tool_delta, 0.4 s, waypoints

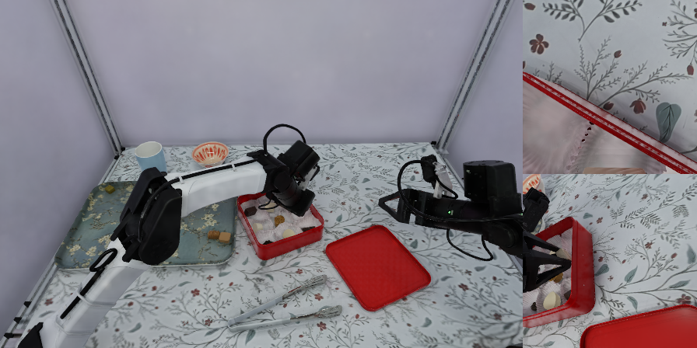R 287 507 468, -51 52 69, 84 48 26, 92. L 84 612 574, 31 85 43, 78 3 -62, 34. Camera 667, -2 66 75, 100 3 0

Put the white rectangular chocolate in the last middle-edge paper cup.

R500500500 L488498513500496501499
